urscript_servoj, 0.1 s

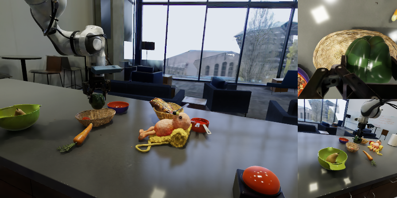R joints 6 13 7 -110 -2 123 -56, 596 124 138, 0 -1 -100, -93 37 -1, 69. Camera -100 -502 400, 87 43 -26, 45 -89 4
servoj([0.0977, 0.2353, 0.1193, -1.9197, -0.0393, 2.1533, -0.9698])
rq_move(53)

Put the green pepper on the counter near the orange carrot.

servoj([0.0856, 0.2301, 0.1269, -1.9214, -0.0191, 2.1475, -0.9885])
rq_move(169)
